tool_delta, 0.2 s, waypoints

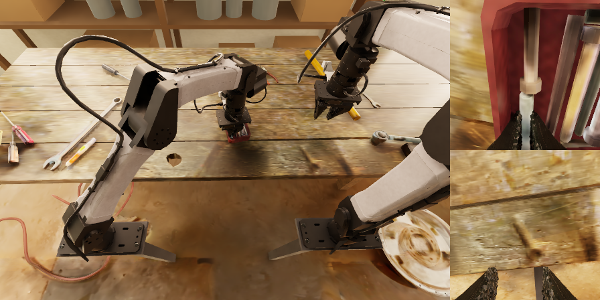R 284 411 381, 0 100 -1, 99 0 -13, 34. L 27 539 411, -5 100 -2, 97 6 22, 8. Camera 556, 1 84 54, 100 -1 0

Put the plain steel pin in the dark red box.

R500499500500500500501 L501501498498501501492
